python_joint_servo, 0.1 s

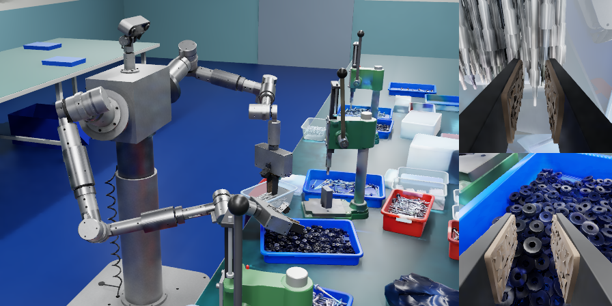R joints 115 -83 -95 -85 55 44 -25, 681 -183 50, 66 56 -50, 65 -76 0, 24. L joints 9 84 -22 -76 -80 84 43, 538 66 50, 0 0 -100, -85 52 0, 15. Torso joints 142. Base. Camera 958 -1722 863, -29 89 -34, 95 31 0
right.servo_j([2.012, -1.444, -1.661, -1.478, 0.953, 0.762, -0.432])
right.gripper.move(0.024)
left.servo_j([0.162, 1.464, -0.390, -1.323, -1.400, 1.471, 0.750])
left.gripper.move(0.015)
torso.move(0.142)
base.move(0.000, 0.000, 0.000)

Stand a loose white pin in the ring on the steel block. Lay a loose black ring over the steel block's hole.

right.servo_j([2.015, -1.445, -1.664, -1.470, 0.960, 0.760, -0.438])
left.servo_j([0.161, 1.468, -0.388, -1.324, -1.396, 1.468, 0.742])
left.gripper.move(0.014)
